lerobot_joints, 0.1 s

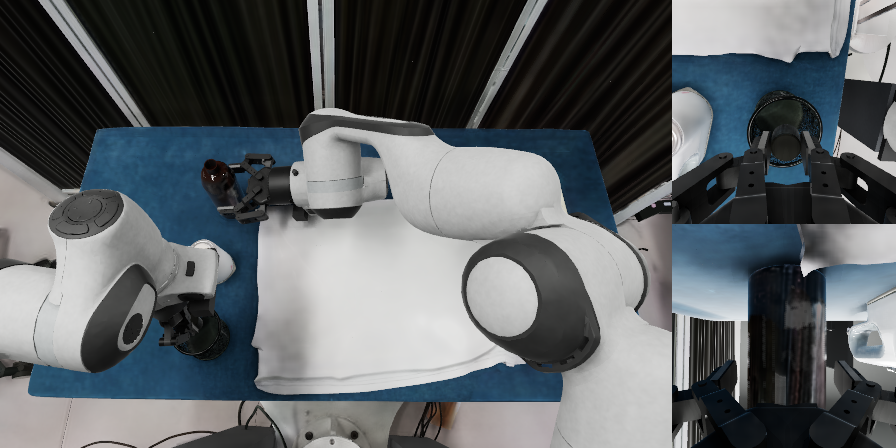R joints -4 58 39 -96 81 140 -11, 563 247 81, 0 97 -25, -100 0 0, 85. L joints -14 -27 17 -166 8 130 33, 291 246 150, -16 -3 -99, -98 -11 16, 26. Camera 191 -2 857, 37 2 -93, 6 -100 0
{"right_j1.pos": -3.6, "right_j2.pos": 57.9, "right_j3.pos": 39.1, "right_j4.pos": -96.1, "right_j5.pos": 80.8, "right_j6.pos": 139.6, "right_j7.pos": -11.1, "right_grip.pos": 100, "left_j1.pos": -14.2, "left_j2.pos": -27.4, "left_j3.pos": 16.5, "left_j4.pos": -166.2, "left_j5.pos": 7.9, "left_j6.pos": 130.4, "left_j7.pos": 32.6, "left_grip.pos": 31}

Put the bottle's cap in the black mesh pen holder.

{"right_j1.pos": -3.8, "right_j2.pos": 57.0, "right_j3.pos": 39.7, "right_j4.pos": -96.5, "right_j5.pos": 81.3, "right_j6.pos": 140.0, "right_j7.pos": -11.0, "right_grip.pos": 100, "left_j1.pos": -13.4, "left_j2.pos": -28.8, "left_j3.pos": 16.3, "left_j4.pos": -167.8, "left_j5.pos": 10.4, "left_j6.pos": 131.3, "left_j7.pos": 34.2, "left_grip.pos": 0}
